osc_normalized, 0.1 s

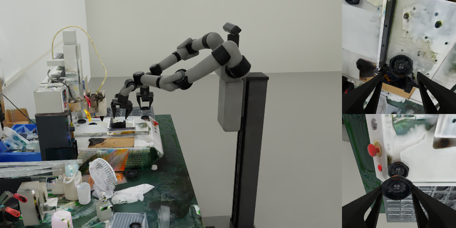R 432 -286 216, 0 -1 -100, 100 1 0, 51. L 578 -73 239, 20 -1 -98, -95 -24 -19, 63. Camera 496 1797 933, -10 -93 -34, -99 11 0

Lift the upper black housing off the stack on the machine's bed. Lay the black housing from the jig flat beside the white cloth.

[0.000, 0.000, 0.000, 0.000, 0.000, 0.000, 0.09, -0.001, 0.004, -0.004, 0.001, 0.005, 0.012, -0.42]
